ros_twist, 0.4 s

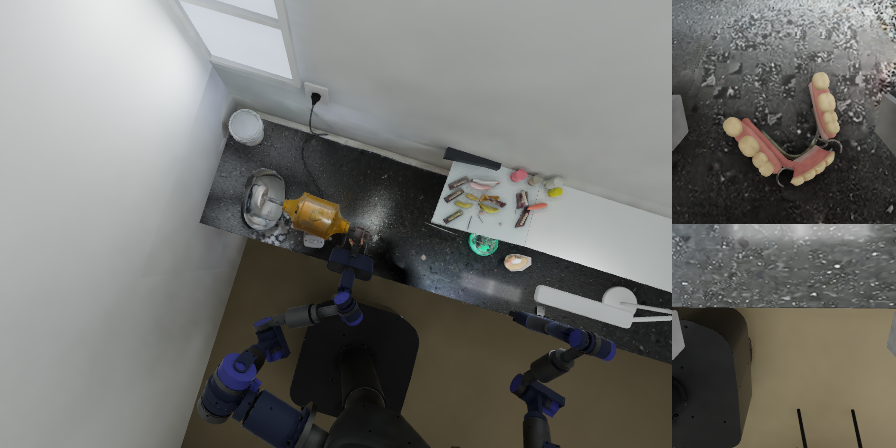R 420 -474 92, 3 1 -100, 0 -100 -1, 90. L 509 195 39, 64 0 -77, 0 -100 -1, 81. Camera 441 262 1512, 8 2 -100, 28 -96 0

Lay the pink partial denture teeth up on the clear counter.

right_twist: {linear: {x: 0.000, y: 0.000, z: 0.000}, angular: {x: 0.00, y: 0.00, z: 0.00}}
right_gripper: {position: 0.090}
left_twist: {linear: {x: 0.007, y: 0.000, z: -0.012}, angular: {x: 0.00, y: 0.00, z: 0.00}}
left_gripper: {position: 0.081}
